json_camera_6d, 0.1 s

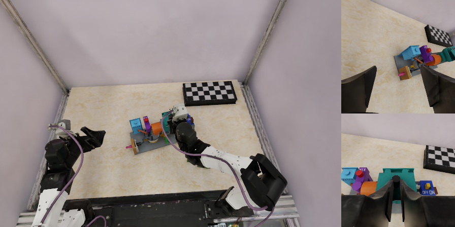R 6 16 909, -30 -71 64, 95 -25 17, 15. L -326 90 844, 17 -64 75, 87 -26 -41, 90. Camera 983, 0 -56 -83
{"right": {"position": [0.006, 0.016, 0.909], "rotation": [-0.034, -0.661, -0.750, 0.954, -0.245, 0.173], "gripper": 0.015}, "left": {"position": [-0.326, 0.090, 0.844], "rotation": [-0.457, -0.725, -0.516, 0.874, -0.257, -0.413], "gripper": 0.090}}

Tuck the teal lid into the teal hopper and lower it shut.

{"right": {"position": [0.009, 0.022, 0.917], "rotation": [-0.038, -0.670, -0.741, 0.956, -0.240, 0.168], "gripper": 0.000}, "left": {"position": [-0.326, 0.090, 0.844], "rotation": [-0.454, -0.726, -0.516, 0.875, -0.254, -0.413], "gripper": 0.090}}
